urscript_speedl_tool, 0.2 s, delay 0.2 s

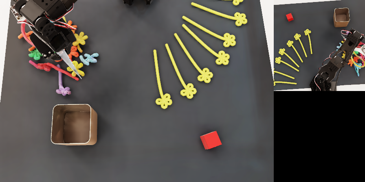R -163 502 204, 1 100 1, 81 -1 59, 16. Camera 561, 0 97 24, 100 0 0

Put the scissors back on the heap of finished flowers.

speedl(in_tool([-0.002, -0.005, 0.040, -0.03, 0.00, -0.01]), a=5)
rq_move(255)
